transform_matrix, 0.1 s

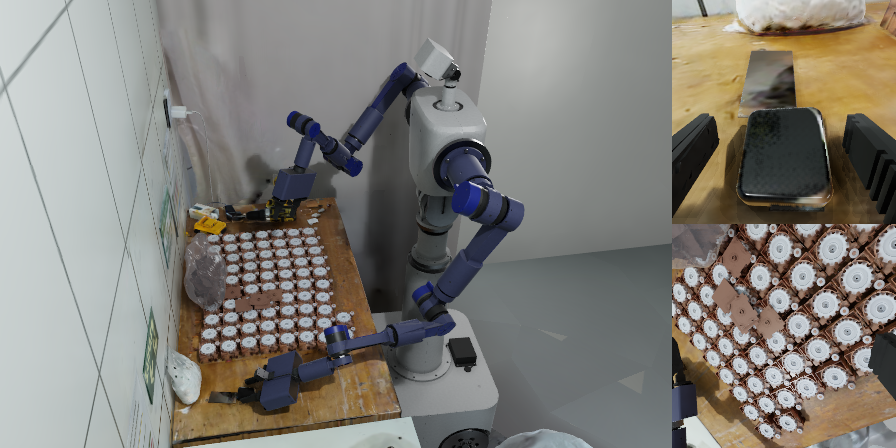R 502 47 259, 35 20 -92, -60 -70 -38, 81. L 631 536 24, 88 -15 -45, -17 -98 -1, 56. Camera 515 1619 1291, -9 -82 -56, -99 11 0
right matrix: 0.721 -0.599 0.349 0.502 -0.682 -0.703 0.201 0.047 0.125 -0.383 -0.915 0.259; gripper: 0.081
left matrix: 0.444 -0.174 0.879 0.631 -0.085 -0.985 -0.152 0.536 0.892 -0.007 -0.452 0.024; gripper: 0.056

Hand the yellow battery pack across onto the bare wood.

right matrix: 0.721 -0.599 0.349 0.502 -0.682 -0.703 0.201 0.047 0.124 -0.383 -0.915 0.259; gripper: 0.082
left matrix: 0.441 -0.174 0.880 0.632 -0.085 -0.985 -0.152 0.536 0.893 -0.007 -0.449 0.067; gripper: 0.082
